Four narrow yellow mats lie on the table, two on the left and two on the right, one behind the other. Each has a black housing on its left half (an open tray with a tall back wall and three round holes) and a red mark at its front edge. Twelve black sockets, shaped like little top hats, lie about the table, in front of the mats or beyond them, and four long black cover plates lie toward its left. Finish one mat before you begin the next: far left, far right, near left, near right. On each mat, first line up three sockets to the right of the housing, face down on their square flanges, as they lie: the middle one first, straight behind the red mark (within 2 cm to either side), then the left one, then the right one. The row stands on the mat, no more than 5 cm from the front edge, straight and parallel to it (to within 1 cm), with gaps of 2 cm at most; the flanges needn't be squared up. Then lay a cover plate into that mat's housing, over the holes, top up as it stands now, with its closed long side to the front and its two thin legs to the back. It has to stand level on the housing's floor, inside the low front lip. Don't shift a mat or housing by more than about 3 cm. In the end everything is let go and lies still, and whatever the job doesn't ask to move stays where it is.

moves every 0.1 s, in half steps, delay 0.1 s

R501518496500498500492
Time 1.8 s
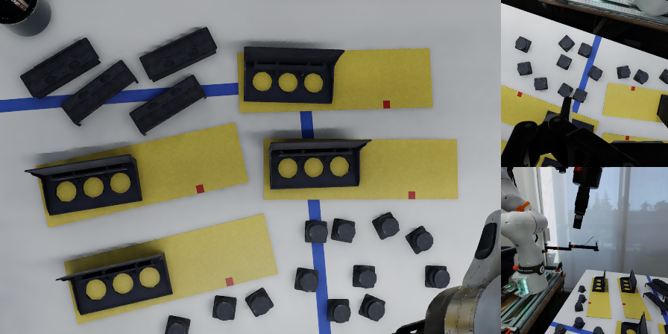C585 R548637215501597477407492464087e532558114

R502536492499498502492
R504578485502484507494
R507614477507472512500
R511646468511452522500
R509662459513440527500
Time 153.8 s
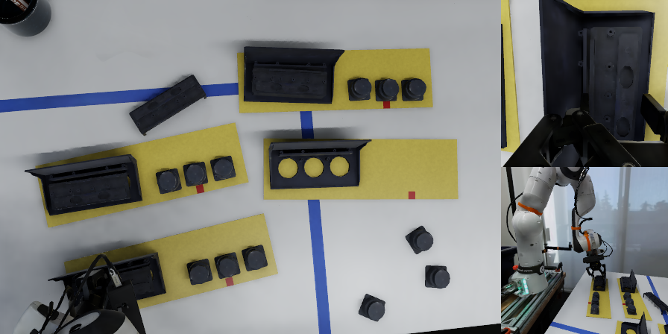C585 R447735210508596527520525405056e486571173

R609428458495522503500
R659438460487544503522
R687448463480564505522
R697462464470578502521
R698470467463582498511
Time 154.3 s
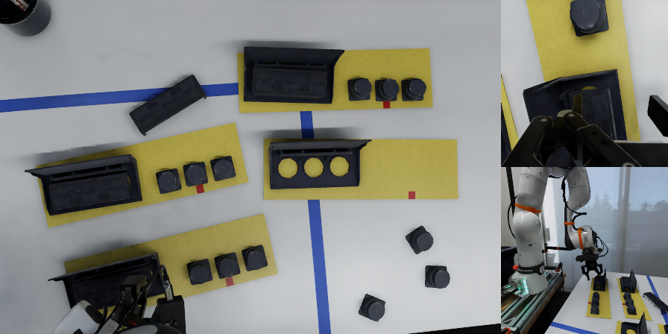C585 R467729206513597519497519402073e497564171

R695476465457582498500
R696478462454582500500
R703480457456584502500
R704480456458584509500
R695482457469582514500
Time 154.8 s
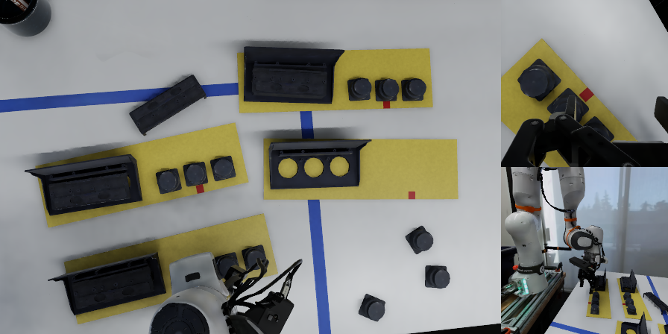C585 R507727204514598483439495421079e515559171

R684482458478580519500
R675484460491580516500
R669484462501580517500
R664486463512578510500
R663486469520576503500
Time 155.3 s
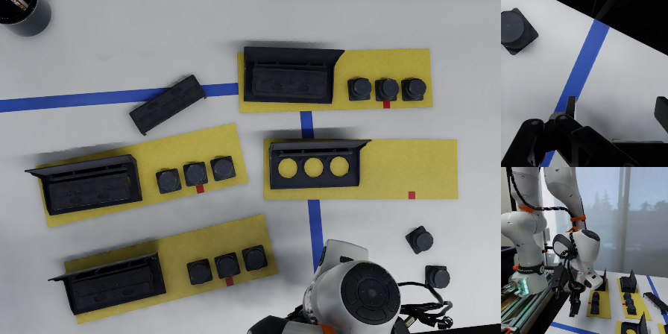C585 R544727200495597476408487464079e530559170

R646496475528558497500
R629506476531540492500
R589522479528520489500
R558538479522508488500
R524534482510500493500
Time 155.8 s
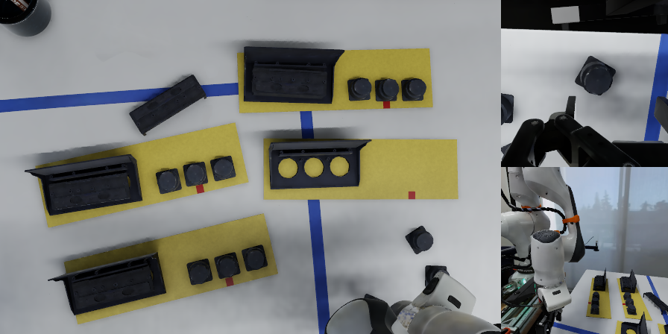C585 R568727199496600495400496491079e538560170

R507526483505496497500
R500516492
R499506496
hold
R499500496
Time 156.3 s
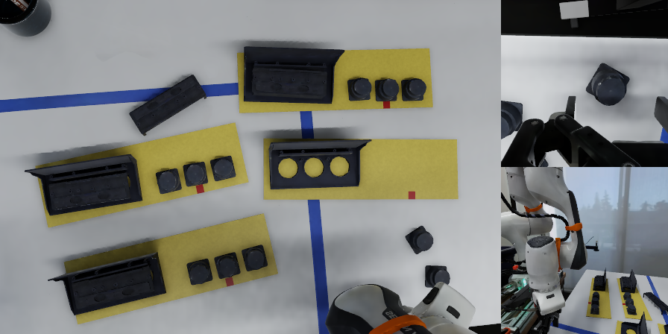C585 R570731197499600498400499491079e544563175

R499500496
R500500494
R501500496
hold
hold
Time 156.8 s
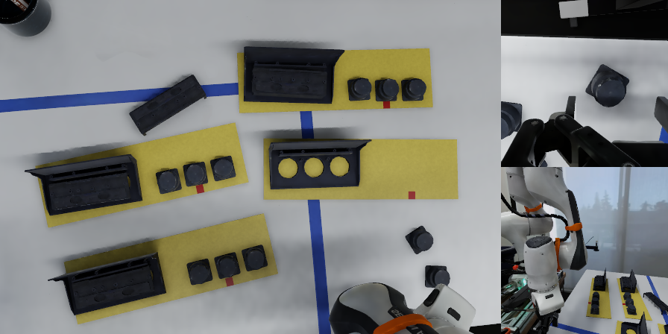C585 R570731196499600499400499490079e544563174

hold
hold
hold
R501516504
R504532507502500499500
R507546506
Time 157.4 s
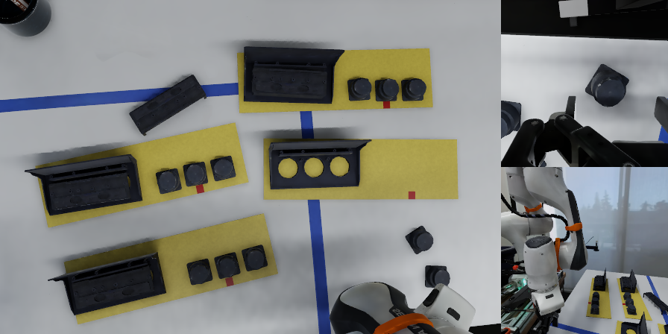C585 R570731197499600500401499490079e547564175

R508556502
R503554497
R498548493
R495534496
R496522499
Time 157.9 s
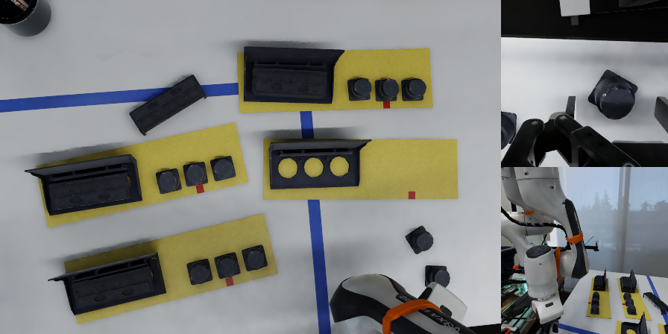C585 R570738196499600500400499491079e558570178

R499514504
R501508504
R503504505
R501504502
R501502502501498498460
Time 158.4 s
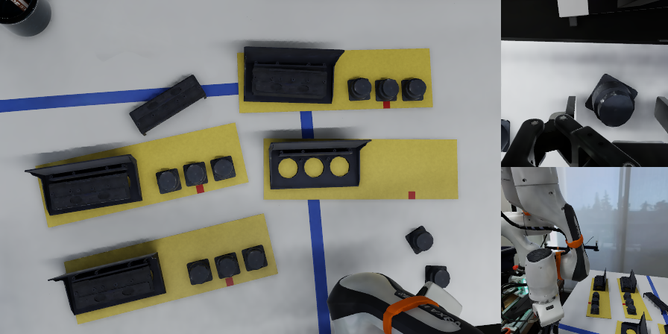C585 R570740196499600500400499491079e562573179

R501502502501498498460
R502502501501498498460
R500502500500500500460
R498502499500502500460
R498500499500504500460
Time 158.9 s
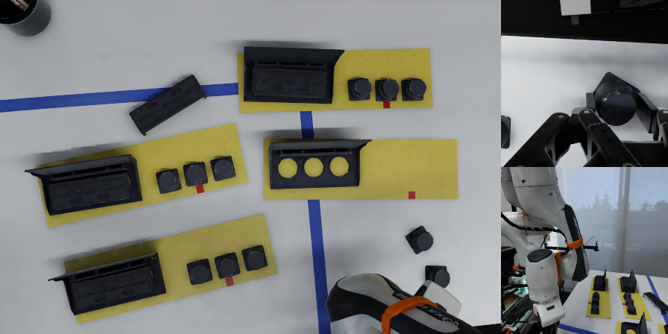C585 R570741197499600500401499489043e562573179

R498500499500502500460
R499500498500502500460
R499500498500502500460
hold
hold
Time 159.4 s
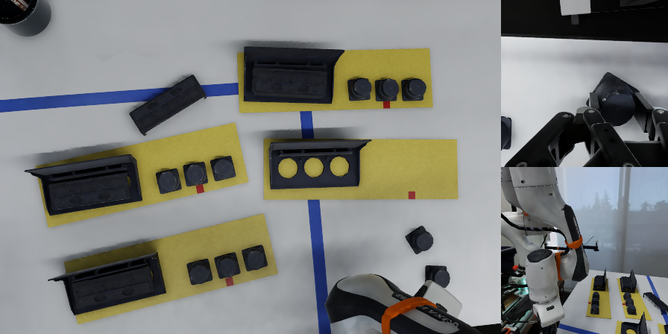C585 R570741197499600500400500490040e562573179

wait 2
R498480501
R499462504
R511430536500518500490
R520400570500536500490e311416476
R532392623502564501490e315424479
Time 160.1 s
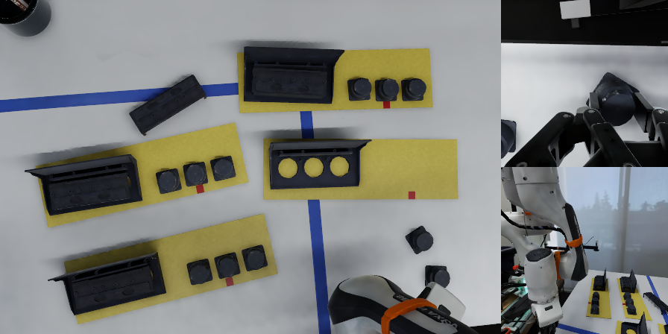C585 R573738195500600498400500495040e555570179

R536388676506586500490e339440482
R540402713508606502490e375468500
R548418729507618504490e408496526
R559442733505626504490e433526560
R568466731501626502490e448554589
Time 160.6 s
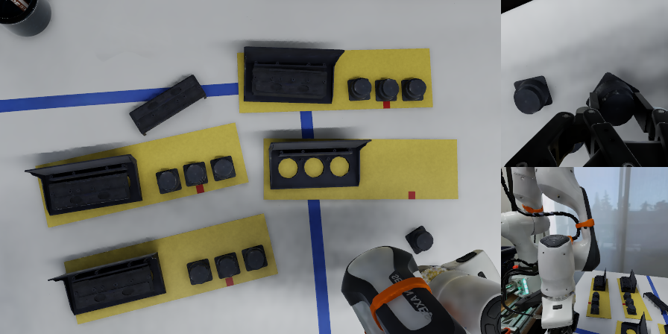C585 R579726222500600501410500543040e537566183

R572502716499614502490e462582620
R569538696496600501490
R553570650494566500490
R538588615496540501490
R520582578498518501490
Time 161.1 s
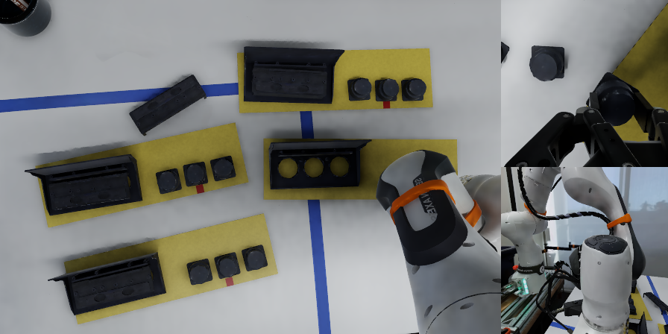C585 R591729251501600500448500586040e533576197

R507568558499508504490
R500544544501504504490
R497524539505502505490
R492508535505502505490
R491498533507502506490
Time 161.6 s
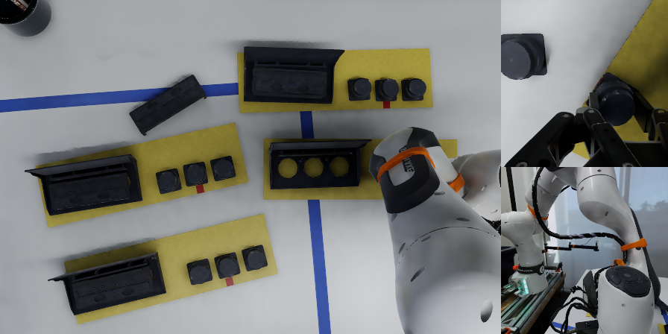C585 R593739255503600498451503587040e533587206

R489494532507500506490
R487492530507500506490
R487492530505500505490
R488492528505500505490
R489494524505498505490
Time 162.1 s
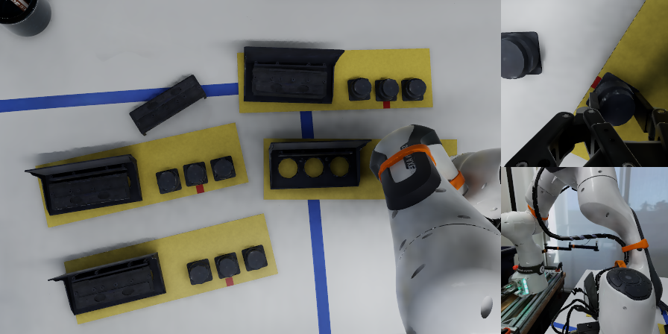C585 R593739256502600499452502588040e533588207

R492496514
R494498507
hold
hold
hold
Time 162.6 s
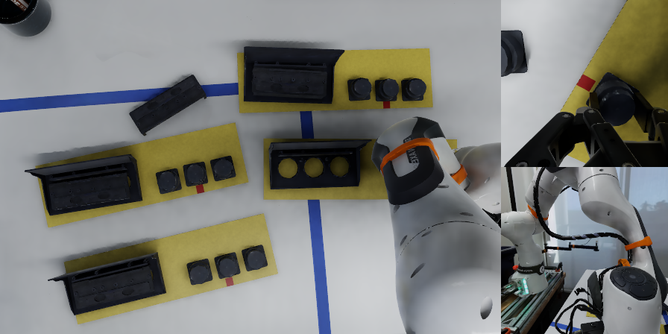C585 R591738259500600501452499588040e533588207

R503500497
R503500497
R503500497
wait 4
R501502498
R502506499
R502506499498500499530
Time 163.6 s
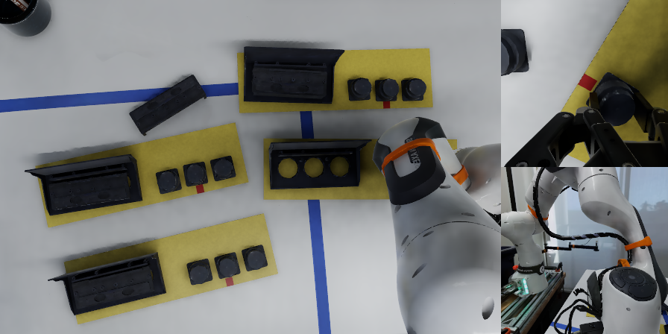C585 R592739259500600500451499587040e533588207

R502504499500500500530
R502502501500500500530
R501502502500500500523
R501500502500500500513
hold
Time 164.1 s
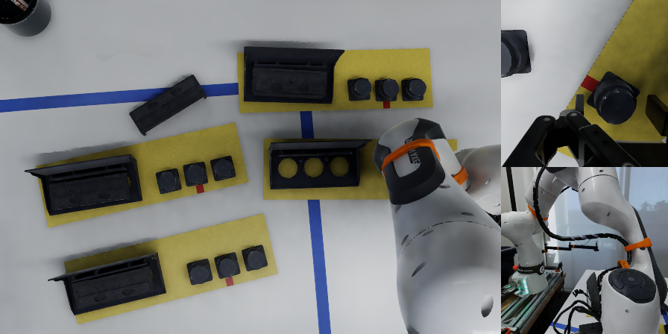C585 R592739258500600500451500587070e534588207

hold
hold
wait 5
R501482498
R501464496
R501432475
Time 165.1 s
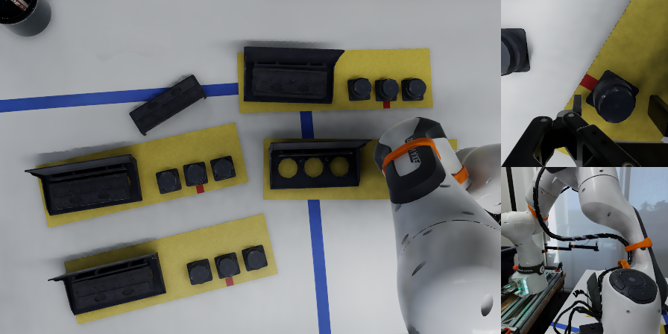C585 R593739259500600500451500587069e533587206

R498404454500498500500
R495410407500496500500
R490426366499494502500
R485462346499494502500
R488488345500492500500
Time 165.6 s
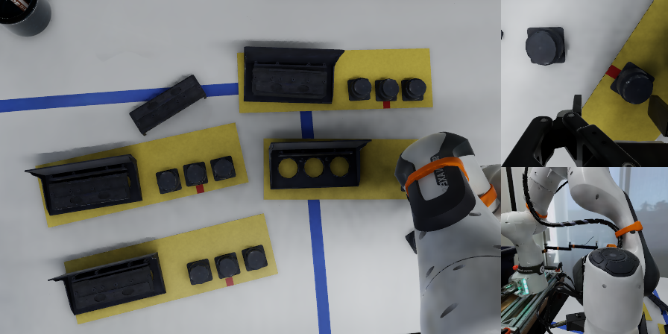C585 R596728246499600500450500587069e534579200

R487508378502494499500
R487518413
R486512453
R489502478
R491492493
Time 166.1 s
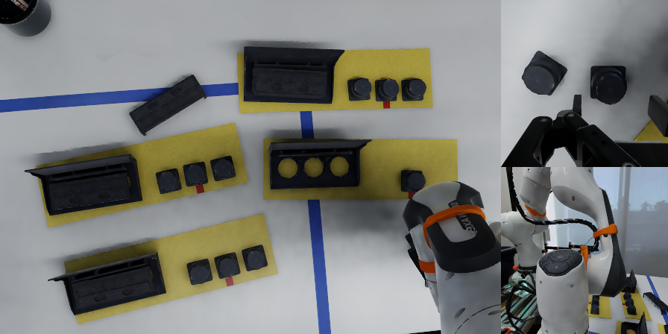C585 R596732229498600499449500586069e537575195

R492490498
R493488496
R493490494
R493490494
R497492497
